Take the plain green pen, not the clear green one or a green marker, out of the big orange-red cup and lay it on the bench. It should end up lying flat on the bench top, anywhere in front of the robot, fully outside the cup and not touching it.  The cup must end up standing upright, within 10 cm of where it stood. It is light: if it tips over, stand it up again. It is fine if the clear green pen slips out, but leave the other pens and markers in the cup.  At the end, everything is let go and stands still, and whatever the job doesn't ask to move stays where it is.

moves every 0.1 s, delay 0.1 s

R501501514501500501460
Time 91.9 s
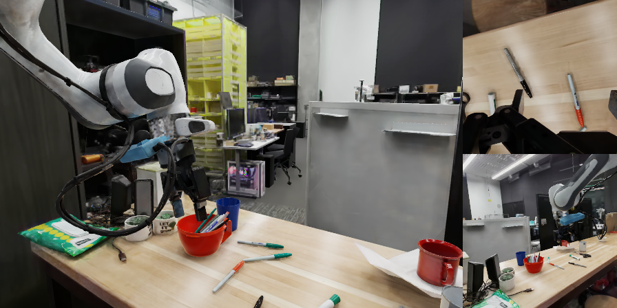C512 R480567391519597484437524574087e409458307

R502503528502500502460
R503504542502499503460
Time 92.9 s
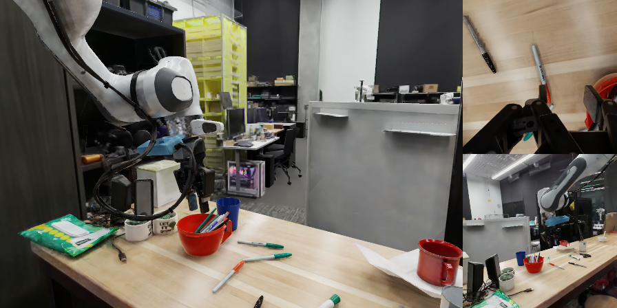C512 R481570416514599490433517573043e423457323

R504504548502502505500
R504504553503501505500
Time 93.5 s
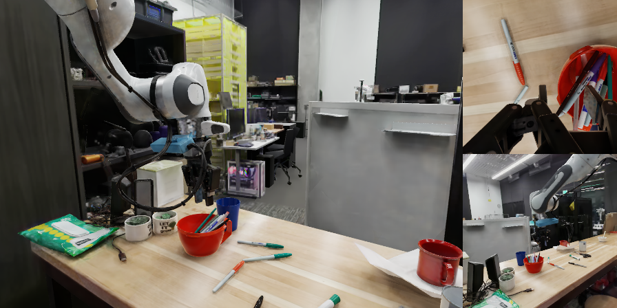C512 R482572433509599494432511573043e432460336

R503503542502501505500
R502505543502501505500
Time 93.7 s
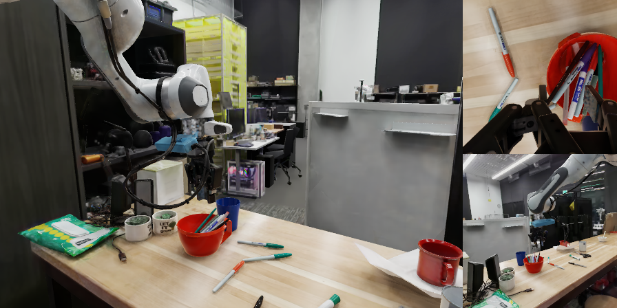C512 R483572439508600496432508572043e435462339

R503505543501502505500
R503505543501501505500
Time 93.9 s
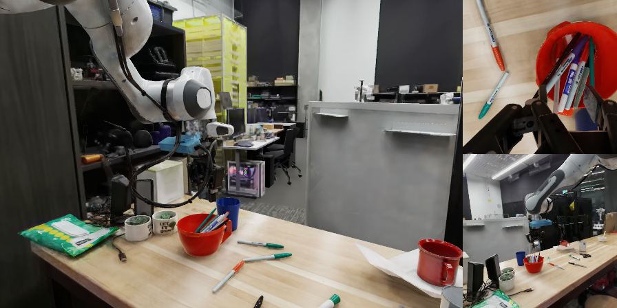C512 R483574444506600497431506572043e437464343

R502504539501502505500
R501503530500502504500
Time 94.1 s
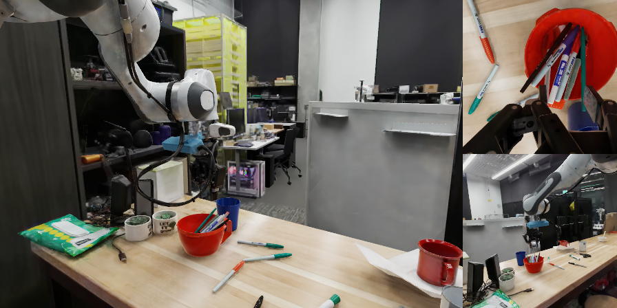C512 R483575450505600498431504572043e440466347

R501503525500502504500
R500502521500502503500
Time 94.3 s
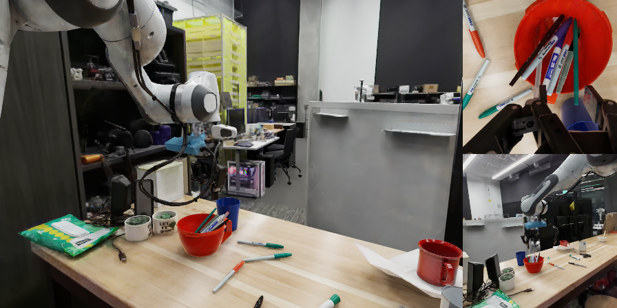C512 R484576454504600499431503572043e442467350

R500501519500501503500
R500501516499501503500
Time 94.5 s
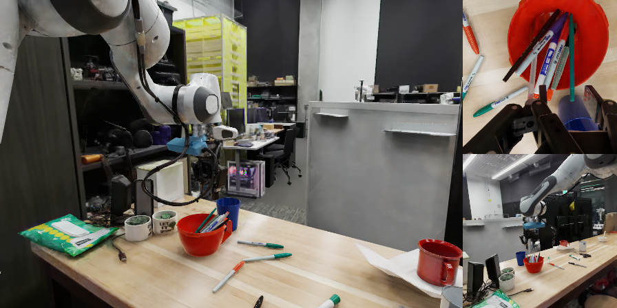C512 R484577457503600500431502572043e443469351

R500500515499502503500
R500500514499502503500
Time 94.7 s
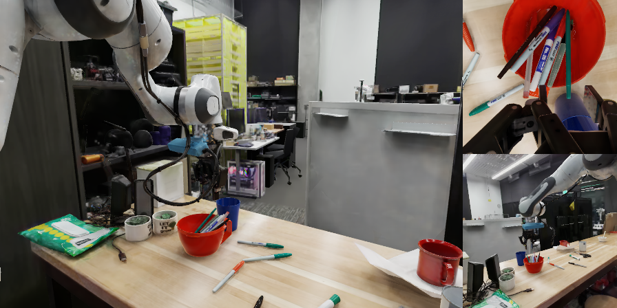C512 R484577458502600500431502572043e444470353

R500500514500502503500
R499500513500501503500
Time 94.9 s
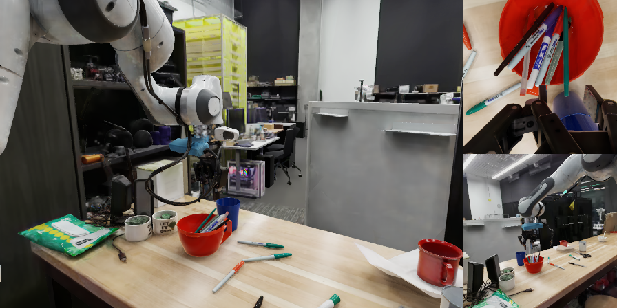C512 R484578460502600500431501572043e444471354

R499499510
R499498507
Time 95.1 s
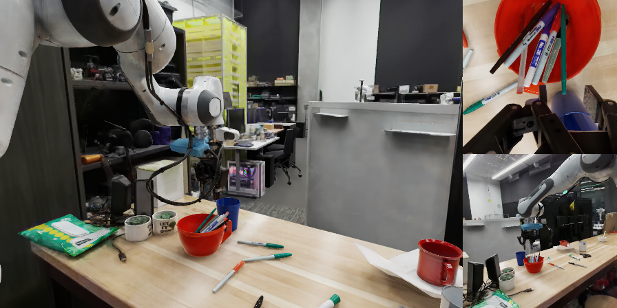C512 R484578461501600501431501572043e445471355

R499497505
R498497504
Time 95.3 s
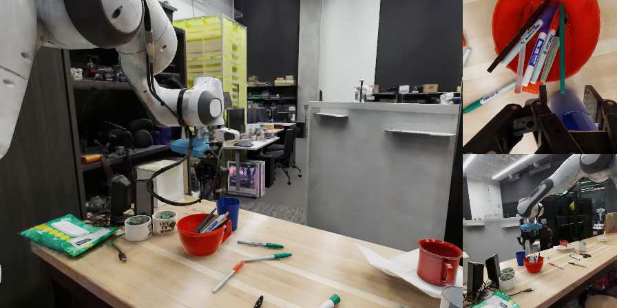C512 R484579462501600501431500572043e445472355

R498496504
R498496504
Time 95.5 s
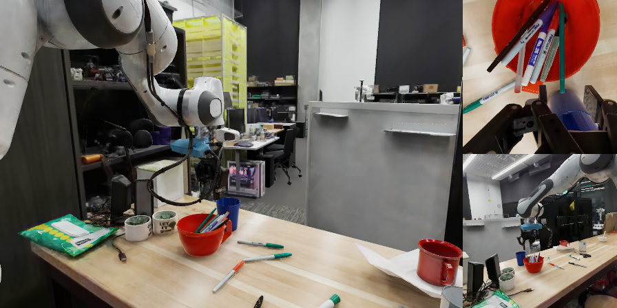C512 R484578462501600501431500572043e445472355

R499497503
R500498502
